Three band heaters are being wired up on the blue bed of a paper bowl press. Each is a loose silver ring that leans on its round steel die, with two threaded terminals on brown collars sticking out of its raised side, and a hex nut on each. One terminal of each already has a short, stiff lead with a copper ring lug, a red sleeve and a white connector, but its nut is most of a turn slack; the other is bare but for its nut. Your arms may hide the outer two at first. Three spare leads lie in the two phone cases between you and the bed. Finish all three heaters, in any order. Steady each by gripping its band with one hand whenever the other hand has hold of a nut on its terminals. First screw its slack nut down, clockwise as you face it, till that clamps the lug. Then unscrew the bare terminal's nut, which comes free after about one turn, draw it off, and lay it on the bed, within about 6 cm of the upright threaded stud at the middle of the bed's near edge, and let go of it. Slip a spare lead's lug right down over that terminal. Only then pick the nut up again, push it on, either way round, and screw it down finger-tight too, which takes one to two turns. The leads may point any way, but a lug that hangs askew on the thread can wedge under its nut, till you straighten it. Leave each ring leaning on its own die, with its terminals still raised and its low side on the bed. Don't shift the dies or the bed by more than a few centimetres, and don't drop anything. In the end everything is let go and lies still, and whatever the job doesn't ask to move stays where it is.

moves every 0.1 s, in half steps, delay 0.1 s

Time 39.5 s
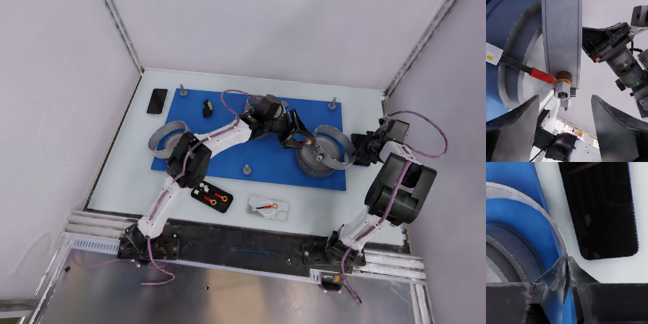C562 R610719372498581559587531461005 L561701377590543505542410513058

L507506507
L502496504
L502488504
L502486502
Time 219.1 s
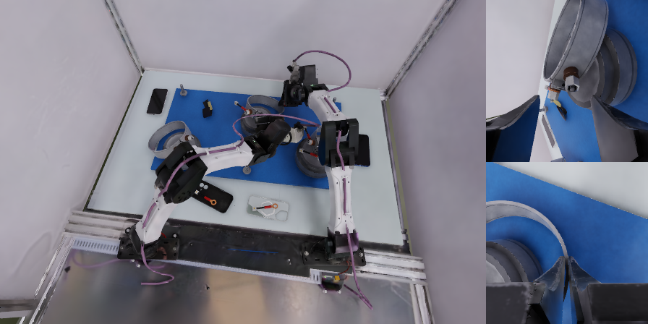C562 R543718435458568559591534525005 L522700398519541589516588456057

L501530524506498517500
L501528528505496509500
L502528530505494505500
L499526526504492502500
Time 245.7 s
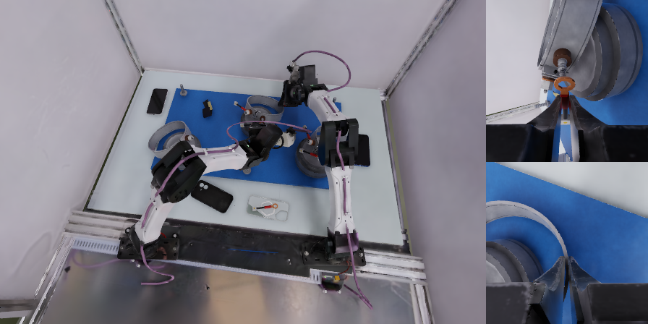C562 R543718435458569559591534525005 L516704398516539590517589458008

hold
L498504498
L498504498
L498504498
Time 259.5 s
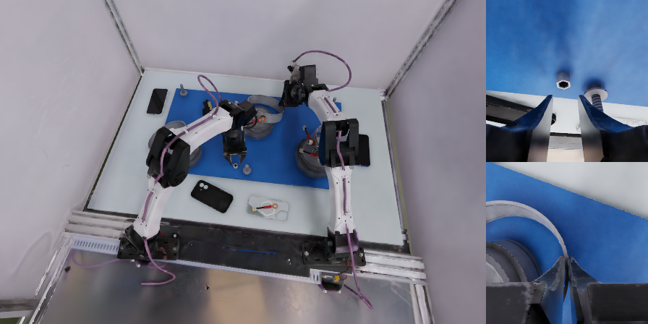C562 R543718435458569560591533525005 L495720365501600501600499508028

L498502496
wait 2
L502512498
L502520496
L502526496
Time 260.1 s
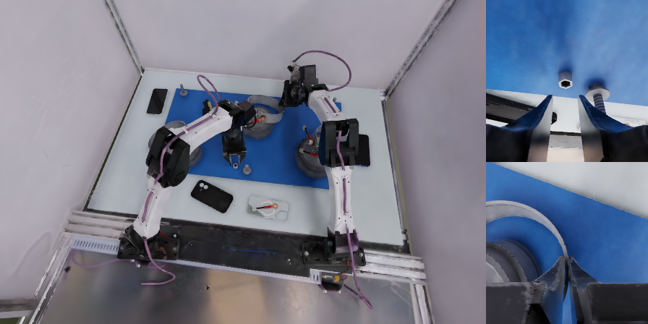C562 R543718435458569560591533525005 L494721365500600500600500508028

L504528498
L508526503
L511526505
L510528503
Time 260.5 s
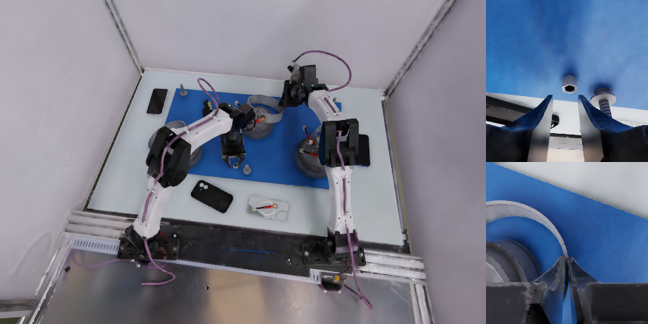C562 R543718435458569560591533525005 L494723364499600499600501508028

L508524501
L508518501
L508512501
L508510501
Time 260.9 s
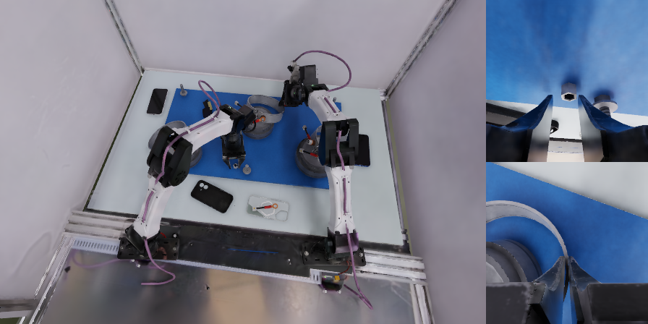C562 R543718435458569560591533525005 L494725364500600499600501508028

L508510499
L508508499
L506508499
L504506500
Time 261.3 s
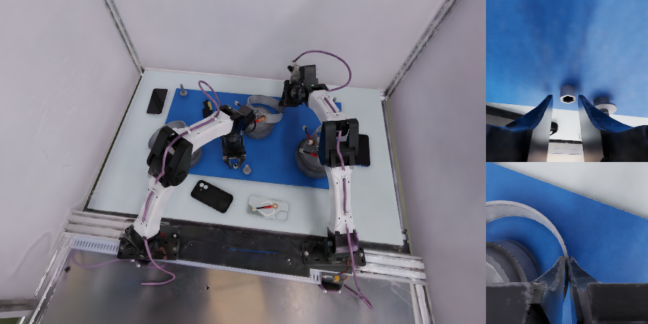C562 R543718435458569560591533525005 L494726365500600500600500508028

hold
hold
hold
hold
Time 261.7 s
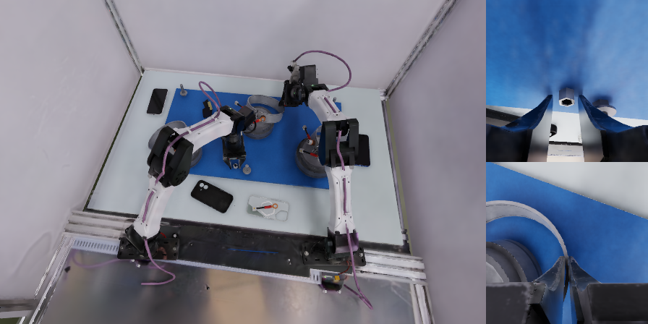C562 R543718435458569560591533525005 L495727365500600500600500508028

hold
hold
hold
L498498500500500500472
L498498500500500500472
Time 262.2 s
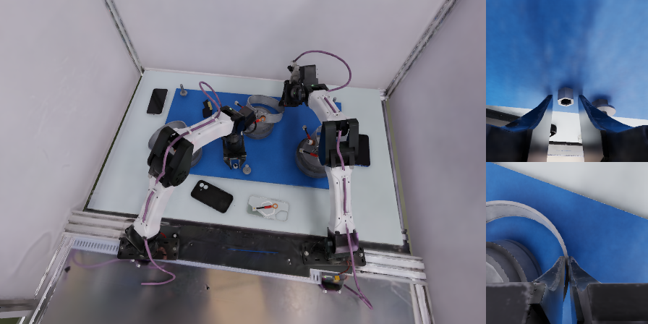C562 R543718435458569560591533525005 L495727364500600500600500508018

L498498500500500500482
L498498500500500500486
L498498500500500500486
L500498500500500500486
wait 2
L500496502
L500492502
L500474502
L502456502
L501450510502484500490
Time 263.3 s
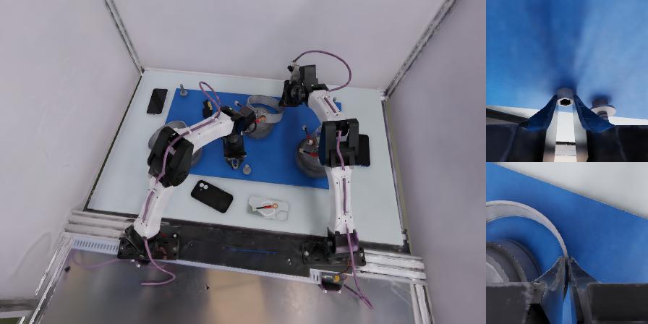C562 R543718435458569560591533525005 L494726364500600499600500508015

L502448520504468498490
L505454528513458494490
L508460531523454493490
L507458545533452488490
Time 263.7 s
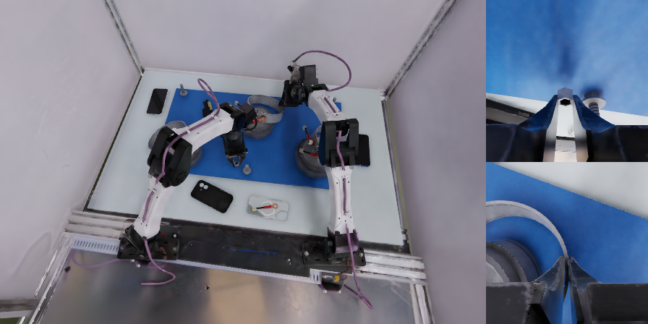C562 R543718435458569560591533525005 L496723365500600500598500521015

L509450557541452487490
L519442572548452482490
L524440580550452480490
L526444580550454478490
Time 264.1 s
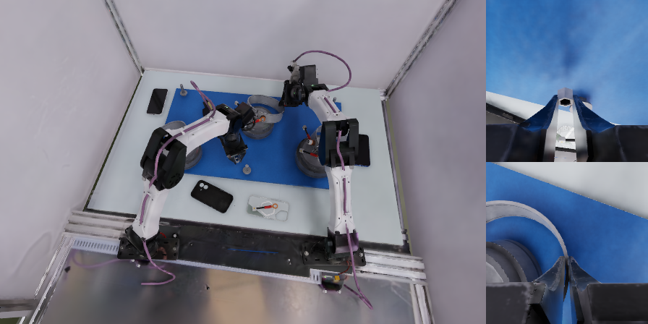C562 R543718435458569560591533525005 L497721370503599515591492541015

L527444577550454478490
L531440575549454474490
L533434575551454472490
L539428572551456470490
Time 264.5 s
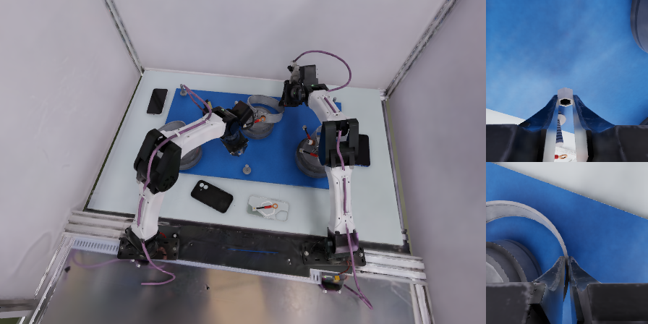C562 R543718435458569560591533525005 L499719377505595531580477556015

L543424569553456468490
L544422565552456466490
L544420561550456464490
L543418557550458460490
